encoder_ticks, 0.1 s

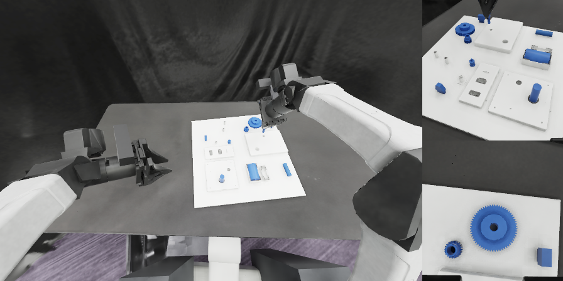R joints 9 128 113 -46 0 0, 510 -173 79, 48 8 -87, 15 -99 -1, 10. L joints 11 89 61 -35 61 61, 344 182 130, 37 -82 -43, -91 -41 0, 35. Camera 157 37 547, 54 1 -84, -4 -100 -4
2145,3502,3336,1526,2046,2050,10,2168,3061,2739,1647,2746,2738,35

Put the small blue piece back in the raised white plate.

2136,3529,3358,1497,2046,2052,0,2168,3061,2739,1647,2746,2738,35
